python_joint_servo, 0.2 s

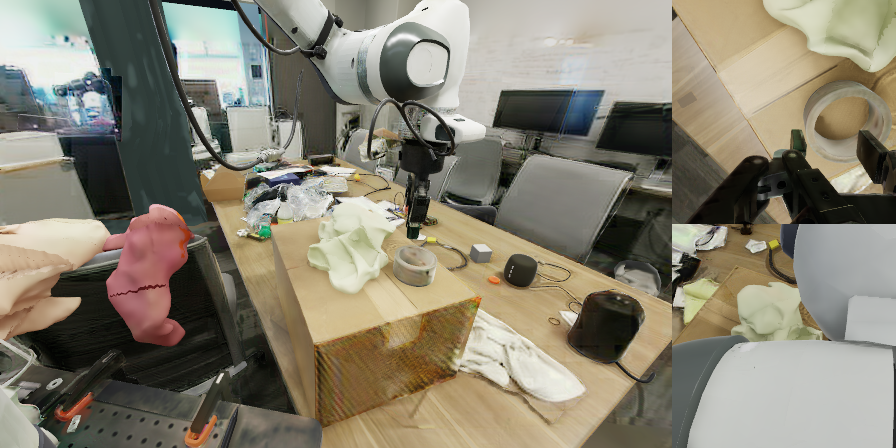R joints -11 14 -29 -112 7 125 43, 465 -383 392, 0 0 -100, 100 6 0, 45. Camera -33 -338 643, 87 19 -45, 21 -98 1
arm.servo_j([-0.201, 0.247, -0.511, -1.955, 0.130, 2.175, 0.750])
arm.gripper.move(0.045)

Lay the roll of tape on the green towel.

arm.servo_j([-0.209, 0.282, -0.513, -1.957, 0.155, 2.208, 0.728])
